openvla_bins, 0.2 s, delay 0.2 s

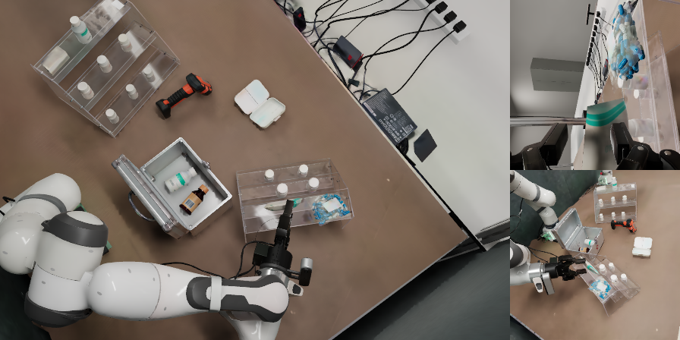R 93 109 1300, 25 -82 51, 3 53 85, 48. Camera 1493, 0 -30 -95

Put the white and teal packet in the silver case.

129 128 132 110 131 127 191
